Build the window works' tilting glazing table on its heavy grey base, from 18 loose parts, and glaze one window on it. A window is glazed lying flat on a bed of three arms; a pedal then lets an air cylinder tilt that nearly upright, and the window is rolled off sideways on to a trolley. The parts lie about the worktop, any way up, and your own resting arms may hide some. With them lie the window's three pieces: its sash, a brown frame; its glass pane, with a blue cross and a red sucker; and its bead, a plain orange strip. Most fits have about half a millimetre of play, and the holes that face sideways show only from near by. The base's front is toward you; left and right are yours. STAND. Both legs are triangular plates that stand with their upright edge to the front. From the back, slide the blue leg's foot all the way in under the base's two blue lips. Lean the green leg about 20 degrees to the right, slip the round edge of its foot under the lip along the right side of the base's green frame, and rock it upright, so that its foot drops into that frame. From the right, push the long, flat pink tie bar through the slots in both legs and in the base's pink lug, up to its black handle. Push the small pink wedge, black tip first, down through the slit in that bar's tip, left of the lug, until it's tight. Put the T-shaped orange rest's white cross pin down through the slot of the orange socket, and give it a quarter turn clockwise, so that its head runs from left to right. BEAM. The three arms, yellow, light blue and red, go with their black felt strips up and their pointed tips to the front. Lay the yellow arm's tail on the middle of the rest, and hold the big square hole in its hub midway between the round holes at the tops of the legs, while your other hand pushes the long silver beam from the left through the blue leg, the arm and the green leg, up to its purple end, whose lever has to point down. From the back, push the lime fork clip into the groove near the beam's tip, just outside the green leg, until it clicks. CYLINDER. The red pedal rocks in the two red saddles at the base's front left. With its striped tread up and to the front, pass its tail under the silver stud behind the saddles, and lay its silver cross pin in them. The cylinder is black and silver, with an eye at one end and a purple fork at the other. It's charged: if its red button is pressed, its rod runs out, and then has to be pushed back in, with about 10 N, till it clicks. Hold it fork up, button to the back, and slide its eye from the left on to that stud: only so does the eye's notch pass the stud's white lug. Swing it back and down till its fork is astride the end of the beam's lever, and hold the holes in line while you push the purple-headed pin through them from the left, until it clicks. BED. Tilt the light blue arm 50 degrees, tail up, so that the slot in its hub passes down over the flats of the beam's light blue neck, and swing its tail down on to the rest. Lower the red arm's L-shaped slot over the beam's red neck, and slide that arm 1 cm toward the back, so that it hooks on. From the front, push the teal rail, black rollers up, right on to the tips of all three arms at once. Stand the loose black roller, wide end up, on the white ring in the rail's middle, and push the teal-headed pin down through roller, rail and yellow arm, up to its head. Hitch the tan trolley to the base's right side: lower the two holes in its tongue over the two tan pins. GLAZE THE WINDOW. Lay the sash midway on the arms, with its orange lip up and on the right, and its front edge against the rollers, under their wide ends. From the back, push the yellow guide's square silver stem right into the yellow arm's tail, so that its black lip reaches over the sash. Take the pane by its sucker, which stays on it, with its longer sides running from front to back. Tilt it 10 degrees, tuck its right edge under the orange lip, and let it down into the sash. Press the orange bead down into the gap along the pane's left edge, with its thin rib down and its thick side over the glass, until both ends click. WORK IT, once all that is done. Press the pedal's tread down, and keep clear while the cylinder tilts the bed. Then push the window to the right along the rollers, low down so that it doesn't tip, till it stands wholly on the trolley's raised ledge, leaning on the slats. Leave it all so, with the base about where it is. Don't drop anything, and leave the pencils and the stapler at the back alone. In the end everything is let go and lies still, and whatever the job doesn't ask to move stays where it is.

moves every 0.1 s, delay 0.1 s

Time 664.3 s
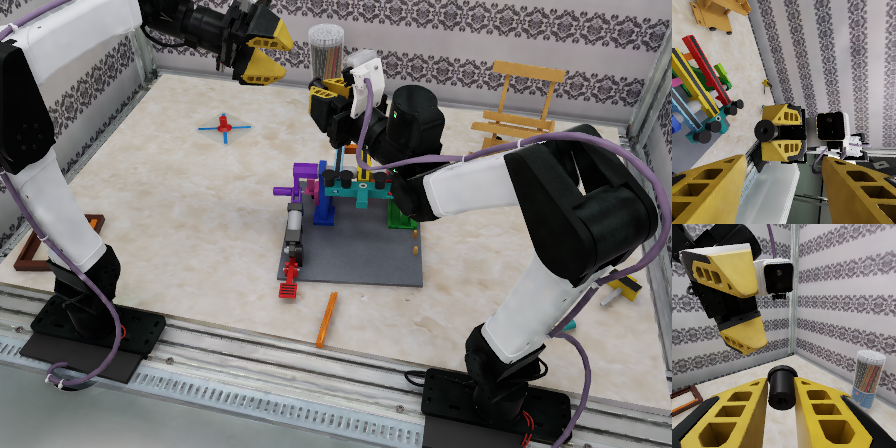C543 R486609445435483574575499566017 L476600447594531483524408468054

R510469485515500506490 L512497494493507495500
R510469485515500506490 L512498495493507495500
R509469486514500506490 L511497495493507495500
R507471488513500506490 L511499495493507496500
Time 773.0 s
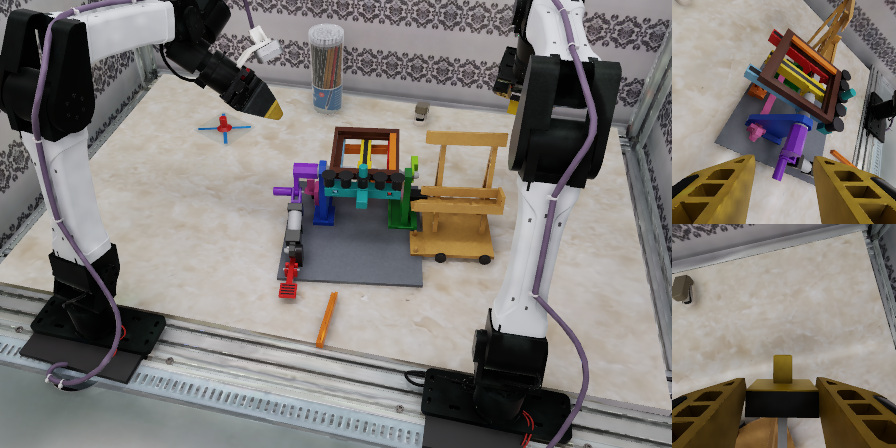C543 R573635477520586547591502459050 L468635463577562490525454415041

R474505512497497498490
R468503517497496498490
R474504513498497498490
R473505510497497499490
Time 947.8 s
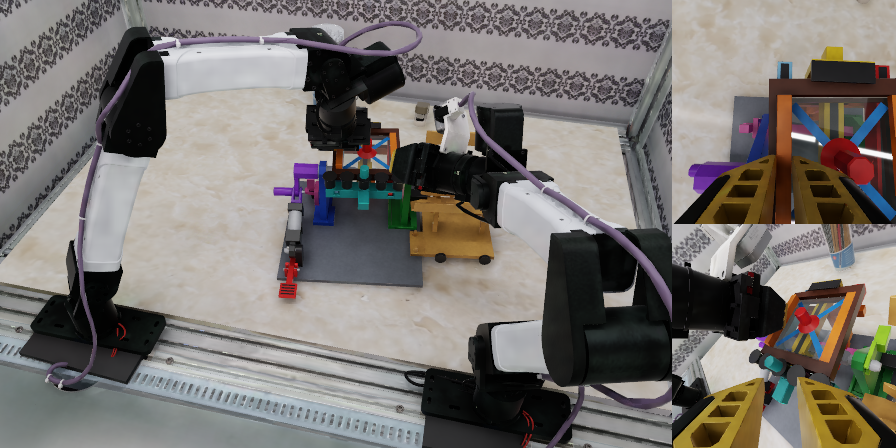C543 R516636433436535568574552543022 L494646456504585552600498495010

hold
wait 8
R510501502499502497500 L500502499500500501514
R520502504499503494500 L500502499499500500508
R532505500497503489500 L500501499500500500506
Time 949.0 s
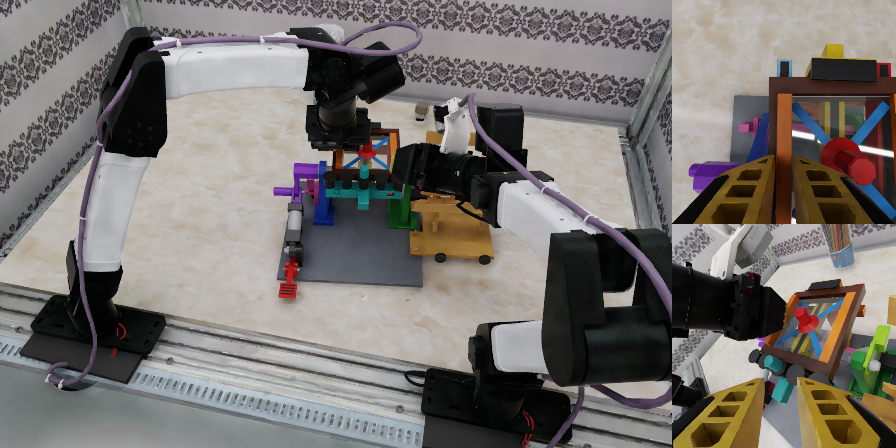C543 R518637433438537569576551541022 L495646455505586551600499494020

R539506497496501485500 L498501501
R533507493495499485500 L498500501
R531510485492497485500 L498501501
R531512479490495486500 L498501501
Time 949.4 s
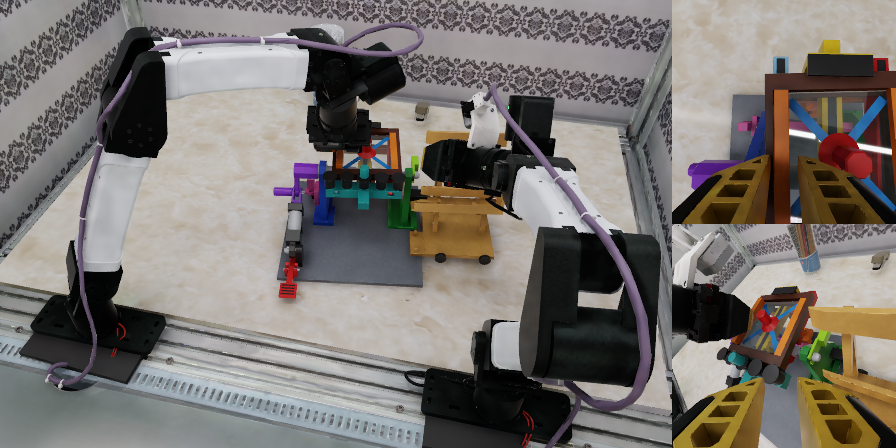C543 R531636433448546572584540536022 L494646455504586551600499493018

R531511478489495488500 L498501501
R530506477490496490500 L499494497
R528501476491496492500 L499487492
R519500480493496495500 L499486492
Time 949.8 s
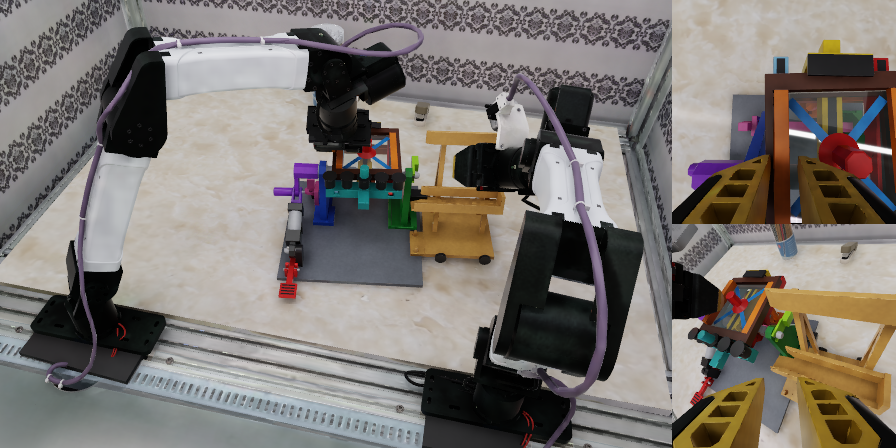C543 R545637429457557570590530531022 L494646455504586551600500493018

R514498480494496497500 L496480489500498500500
R512498479494497498500 L494474490501497500500
R513495479495498499500 L494464493503496498500
R512493480496498499500 L497454499505495495500
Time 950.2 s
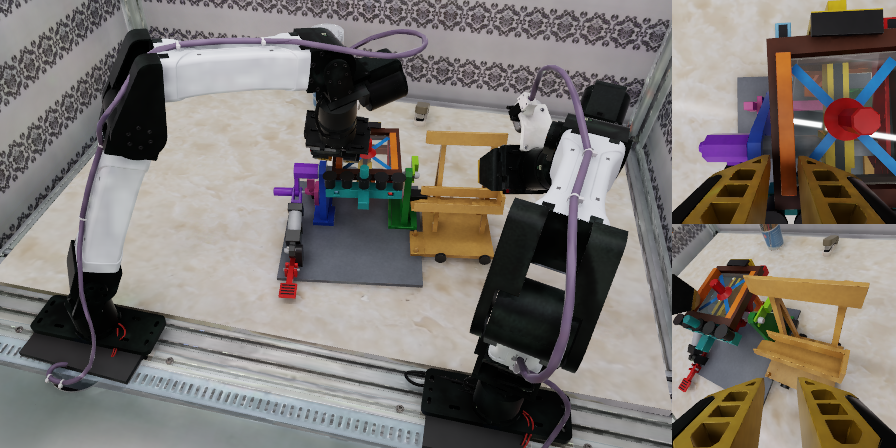C543 R553635425462561570593525528022 L493646447500590544599505490018

R506495482496496501500 L497447496505495490500
R502497484495496502500 L495444491504495488500
R498498488496496503500 L494450490504496488500
R496498489496497504500 L491455483501496486500
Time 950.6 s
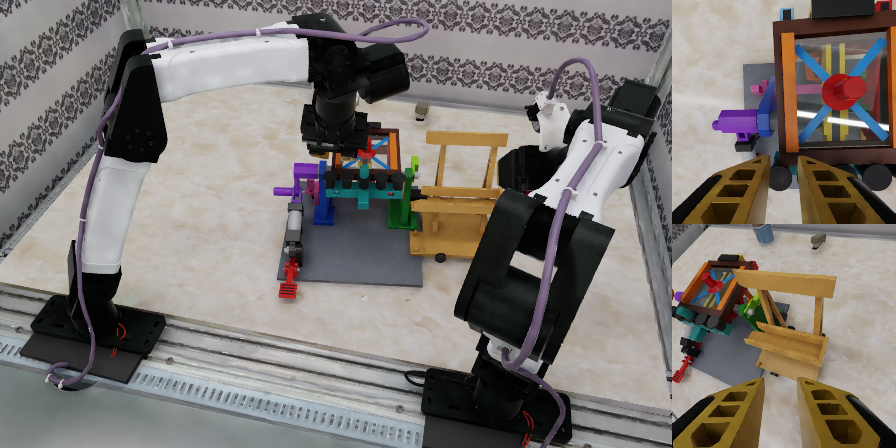C543 R557633421465564568593522528022 L491641441499592540599506489018

R496497491497497504500 L488460478499495485500
R497496491498498504500 L484466472496495485500
R496497493498498504500 L487470481498495487500
R494498494498498504500 L489481482497495488500
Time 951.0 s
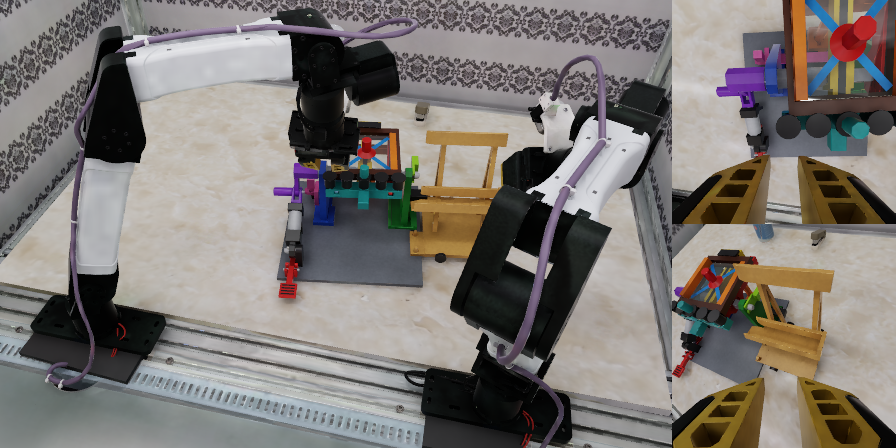C543 R558633420465565568594522528022 L487639430502595530599502488018

R493497496498497504500 L490489483497495489500
R494497497498498504500 L489495478495495489500
R494497497498498504500 L498486487499496486500
R494498497498498505500 L503488489500495484500
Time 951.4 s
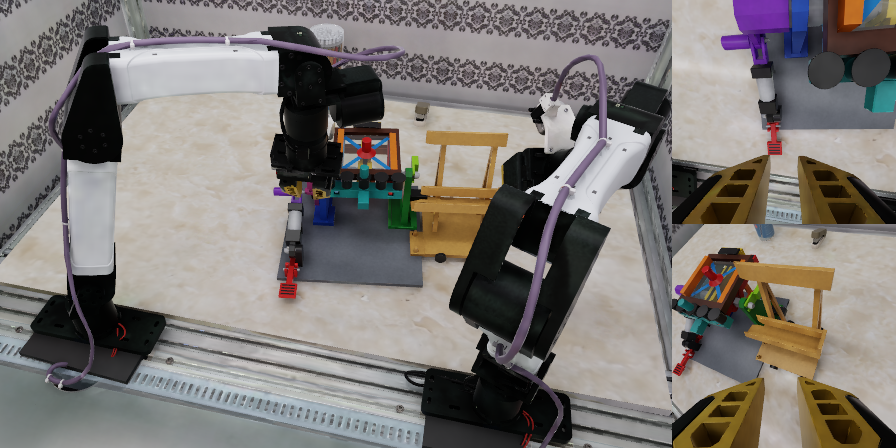C543 R557633419464565567593522528022 L480646420496598517599506489018

R495498497499498504500 L505494490500495484500
R496499498499499503500 L503500487499495485500
R498499499 L505504488499495485500
L507507490499495485500
